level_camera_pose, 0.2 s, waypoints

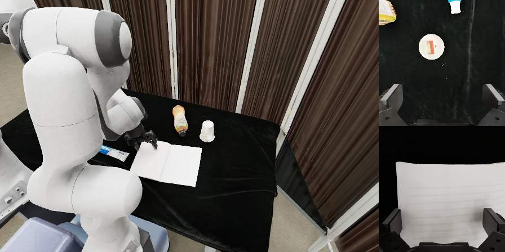R -199 769 671, 31 95 -4, 94 -31 -15, 85. L -550 485 775, -2 100 0, -43 -1 -90, 85. Camera 792, 0 68 73, 100 0 0
R450692418531595496594469485085 L362621444498600500457499410085

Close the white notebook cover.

R455684415541591494590458486085
